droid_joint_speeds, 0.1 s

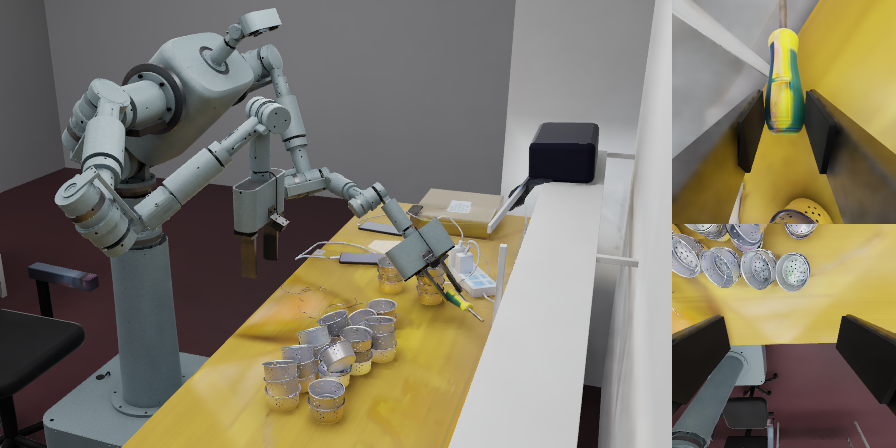R joints 8 37 59 -116 82 124 50, 383 -418 297, -3 0 -100, -1 -100 0, 88. L joints -160 -106 138 -69 20 64 3, 687 26 83, 66 -14 -74, -67 -57 -49, 32. Camera 1002 -1675 887, -32 88 -34, 94 34 0

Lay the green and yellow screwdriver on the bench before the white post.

[0.00, 0.00, 0.00, 0.00, 0.00, 0.00, 0.00, 0.00, 0.03, 0.00, 0.00, 0.13, 0.05, -0.14, -0.06, 0.75]
